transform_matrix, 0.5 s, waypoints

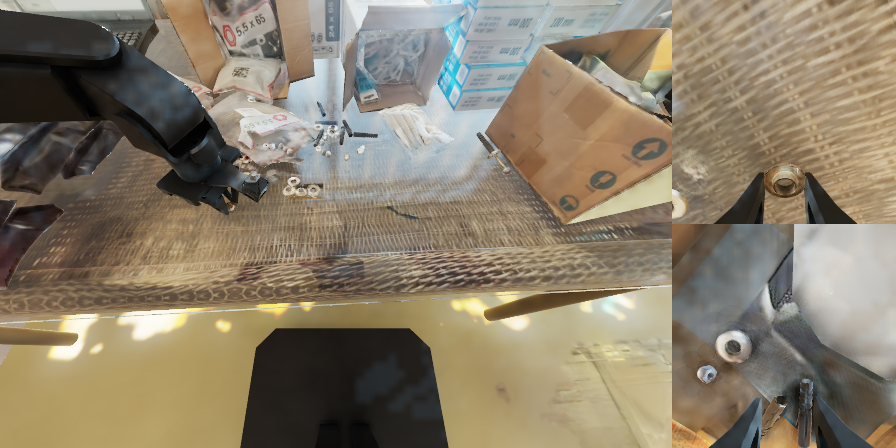R 529 -454 151, 10 14 -99, 82 -58 0, 30. L 445 214 12, 0 0 -100, -92 40 0, 23. Base. Camera 219 26 332, 50 0 -86, 0 -100 0
right matrix: 0.569 0.816 0.100 0.529 0.804 -0.578 0.138 -0.454 0.171 0.002 -0.985 0.151; gripper: 0.030
left matrix: -0.401 -0.916 -0.001 0.445 -0.916 0.401 -0.003 0.214 0.003 0.000 -1.000 0.012; gripper: 0.023
base: 0.000 0.000 0.000

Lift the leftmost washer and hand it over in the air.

right matrix: 0.571 0.813 0.110 0.525 0.792 -0.581 0.186 -0.441 0.215 -0.020 -0.976 0.207; gripper: 0.046
left matrix: -0.499 -0.865 0.060 0.450 -0.862 0.488 -0.136 0.187 0.088 -0.120 -0.989 0.078; gripper: 0.000
